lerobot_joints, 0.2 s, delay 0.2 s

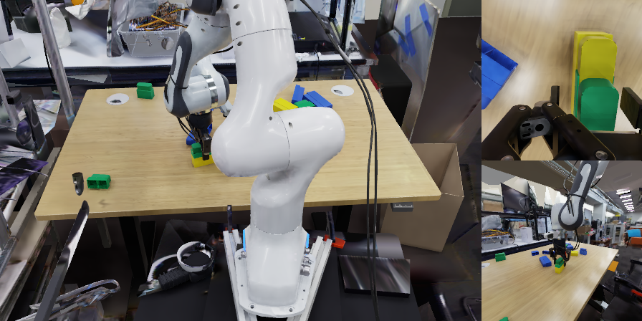R joints 23 32 5 -129 -7 162 -86, 463 253 46, 0 0 -100, -88 -47 0, 62. Camera -683 -9 917, 78 9 -61, 11 -99 -1
{"j1.pos": 22.7, "j2.pos": 32.1, "j3.pos": 5.1, "j4.pos": -128.6, "j5.pos": -7.0, "j6.pos": 161.6, "j7.pos": -85.7, "grip.pos": 71}

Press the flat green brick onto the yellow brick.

{"j1.pos": 21.2, "j2.pos": 22.3, "j3.pos": 7.2, "j4.pos": -131.4, "j5.pos": -4.9, "j6.pos": 154.7, "j7.pos": -86.6, "grip.pos": 86}
